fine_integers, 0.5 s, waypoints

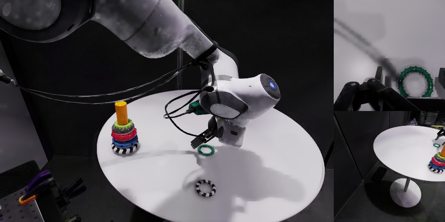R 661 -148 47, 8 57 -82, 100 -9 4, 82. Camera 178 -483 491, 60 64 -48, 73 -69 -1
66123,-14803,4717,-19626,-18204,-6583,8233

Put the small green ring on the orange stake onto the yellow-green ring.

67523,-17186,3335,-19604,-17964,-6176,8199
